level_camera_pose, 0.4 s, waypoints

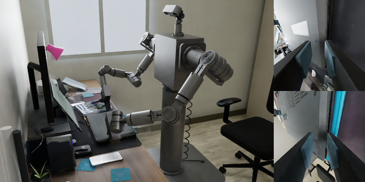R -206 711 1593, 22 77 -60, -25 64 72, 24. L -153 712 1209, -21 76 61, 27 64 -72, 23. Base. Camera 766, 0 34 94, 100 0 0
R448678648522577440475564572024 L462678552479576561527564428023 B500500500

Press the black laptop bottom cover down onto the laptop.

R444676640522576439475565572000 L466677559479577561527564428000
